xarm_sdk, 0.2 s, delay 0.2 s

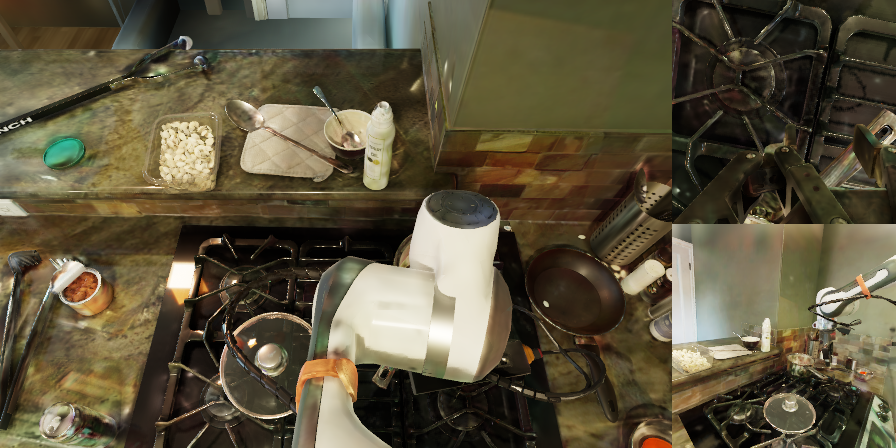R 418 -122 200, -16 -6 -99, -22 98 -2, 46. Camera 230 0 875, 54 4 -84, 6 -100 -1
arm.set_servo_cartesian([418.3, -122.3, 199.6, -178.9, -9.9, -167.8])
arm.set_gripper_position(449)

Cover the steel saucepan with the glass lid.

arm.set_servo_cartesian([425.7, 13.6, 198.5, -179.0, -4.5, -176.6])
arm.set_gripper_position(552)
